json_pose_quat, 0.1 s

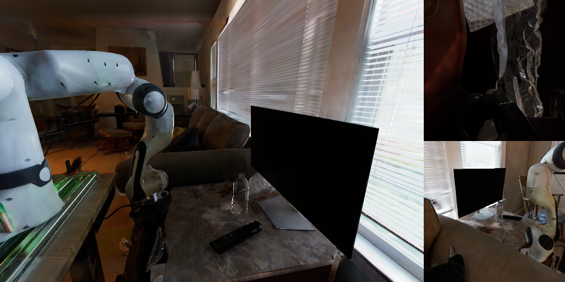R 291 245 -164, 18 -29 -94, -94 24 -26, 42. Camera 359 -484 509, 25 93 -27, 97 -26 1
{"arm": {"position": [0.291, 0.245, -0.164], "rotation": [0.014, 0.590, -0.788, 0.174], "gripper": 0.042}}

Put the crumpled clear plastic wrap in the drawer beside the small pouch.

{"arm": {"position": [0.287, 0.251, -0.169], "rotation": [0.000, 0.590, -0.791, 0.164], "gripper": 0.058}}
